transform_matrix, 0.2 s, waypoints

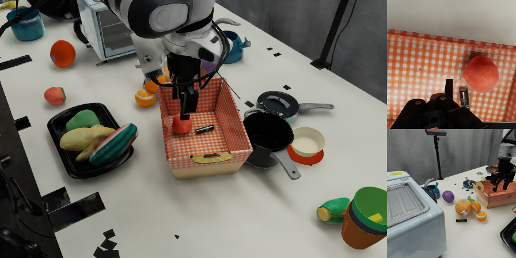R 592 38 100, -5 10 -99, 29 95 8, 70. Camera 291 -458 585, 41 59 -69, 83 -56 0
matrix: -0.955 0.291 -0.051 0.592 0.285 0.954 0.096 0.038 0.076 0.077 -0.994 0.100; gripper: 0.070

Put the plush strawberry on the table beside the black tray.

matrix: -0.957 0.288 -0.038 0.603 0.282 0.954 0.105 0.043 0.067 0.090 -0.994 0.092
